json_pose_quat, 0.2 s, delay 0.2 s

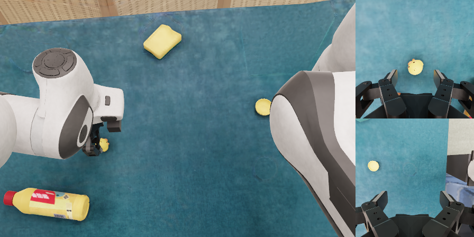R 327 -243 300, -1 -1 -100, -100 0 1, 85. L 429 171 71, 0 0 -100, -100 0 0, 61. Camera 104 -11 873, 41 -2 -91, -4 -100 0
{"right": {"position": [0.327, -0.243, 0.300], "rotation": [0.006, 0.708, -0.706, 0.001], "gripper": 0.085}, "left": {"position": [0.429, 0.171, 0.071], "rotation": [0.000, 0.708, -0.706, 0.002], "gripper": 0.061}}

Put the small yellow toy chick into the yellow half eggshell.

{"left": {"position": [0.429, 0.172, 0.045], "rotation": [0.001, 0.708, -0.706, 0.002]}}
